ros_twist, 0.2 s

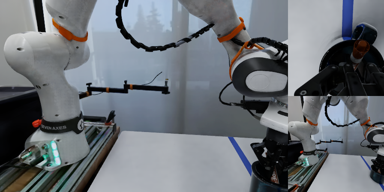R 617 -26 82, 2 13 -99, 100 1 2, 17. Camera 350 -485 418, -17 95 -28, 99 17 -1

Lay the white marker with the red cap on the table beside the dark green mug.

twist: {linear: {x: -0.007, y: 0.081, z: 0.156}, angular: {x: -0.47, y: -0.01, z: -0.02}}
gripper: {position: 0.000}
